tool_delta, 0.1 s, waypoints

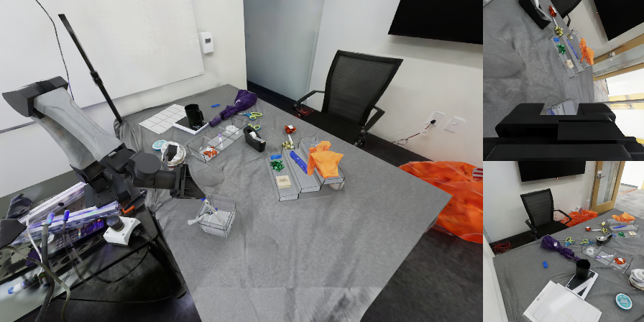R -162 490 373, 83 50 26, 56 -72 -42, 14. Camera 610, -4 67 74, 100 6 0

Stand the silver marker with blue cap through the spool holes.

R527523474499501499494
